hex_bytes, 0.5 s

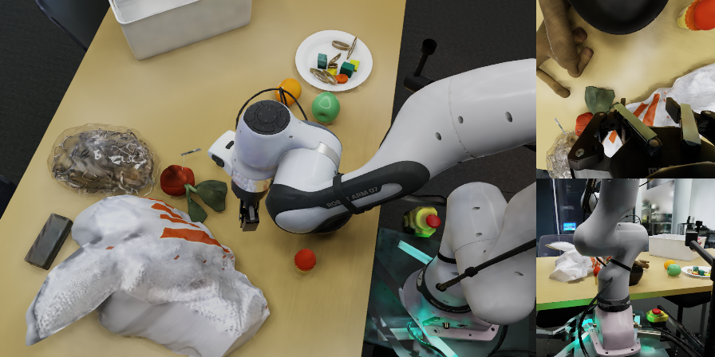R -59 933 402, -16 99 -3, 13 -1 -99, 63. Camera 1074, -1 89 46, 100 1 0

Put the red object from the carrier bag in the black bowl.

58665C8788A17EEC4C50C
